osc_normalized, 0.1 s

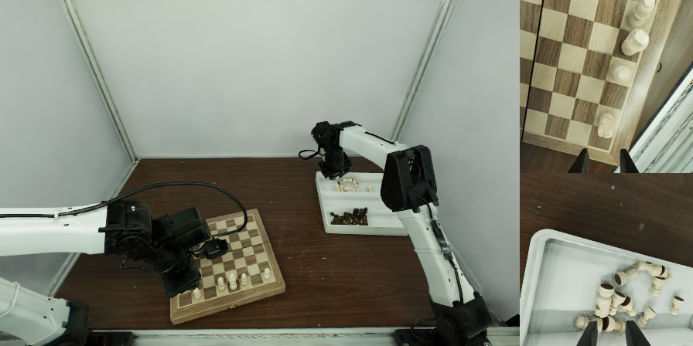R 519 -275 71, 32 -29 -90, 20 -91 36, 25. L 109 164 105, 14 -19 -97, -86 -51 -3, 24. Camera -177 6 656, 78 0 -63, -1 -100 -1

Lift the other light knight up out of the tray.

[0.000, 0.000, 0.000, 0.000, 0.000, 0.000, 0.51, 0.000, 0.000, 0.000, 0.000, 0.000, 0.000, 0.48]
